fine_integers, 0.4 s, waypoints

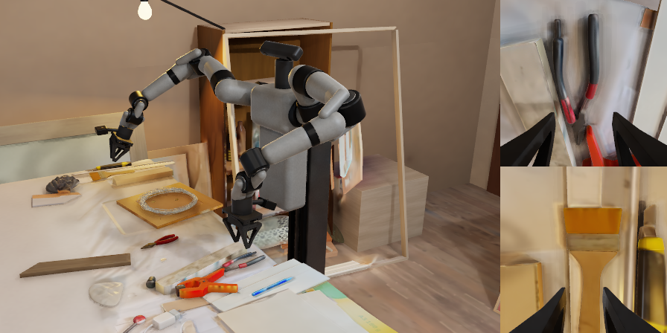R 395 -586 83, 40 -16 -90, -17 -98 9, 29. L 390 270 76, 1 1 -100, -6 100 1, 47. Base. Camera 1193 1409 805, -55 -76 -34, -81 59 0
39507,-58614,8304,29358,-2149,6426,2943,38988,26990,7629,-872,31261,183,4724,0,0,0

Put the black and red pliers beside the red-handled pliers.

39525,-58604,8271,29369,-2089,6271,2920,38308,27432,6670,-872,31261,183,4860,-31,10,1
